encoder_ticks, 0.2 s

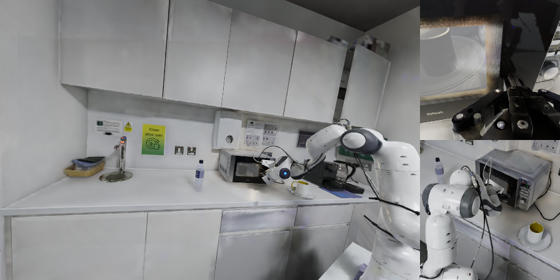R joints 11 13 -14 -122 -125 148 -36, 698 -89 110, 79 -49 -36, -52 -85 0, 0. Camera -20 915 469, 86 -51 -10, -50 -86 11
2174,2199,1890,662,629,3735,1638,0

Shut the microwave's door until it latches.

2162,2242,1887,721,633,3768,1632,0
